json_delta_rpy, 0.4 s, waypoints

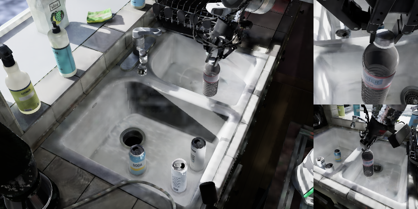R 477 -161 98, 9 40 -91, 97 -23 0, 29. Camera 248 707 847, 31 -58 -75, -88 -47 0

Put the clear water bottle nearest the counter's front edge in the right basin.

{"arm": {"position": {"x": 7.6, "y": -24.7, "z": -87.9}, "rotation": {"roll": 6.1, "pitch": -1.7, "yaw": -1.9}, "grip": 0.00}}
